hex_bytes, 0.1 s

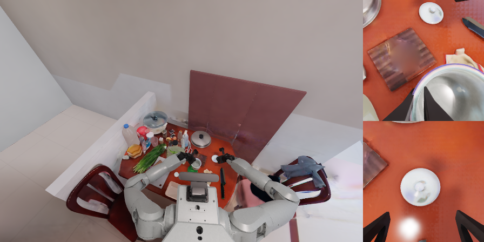R 389 1274 694, -19 82 54, 95 1 33, 80. L 120 1227 650, 59 76 27, 50 -9 -86, 10. Camera 1383, 0 72 69, 100 1 0

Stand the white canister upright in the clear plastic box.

80080080080080080018B78983F78681780A803FFF
